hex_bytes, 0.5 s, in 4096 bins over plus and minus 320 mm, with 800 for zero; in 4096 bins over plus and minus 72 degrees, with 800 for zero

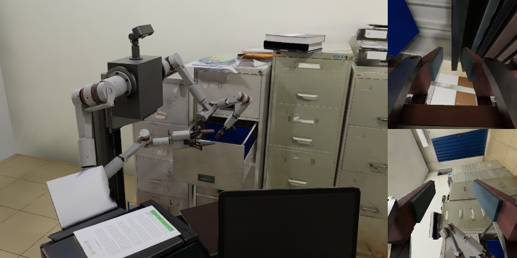R 90 624 1597, 100 -9 3, 9 99 12, 56. L 150 794 2065, -51 79 34, -35 17 -92, 31. Camera 1007, 0 34 94, 100 0 0

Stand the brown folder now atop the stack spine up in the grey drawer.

80080080080080080049A7537B56D382781281699E
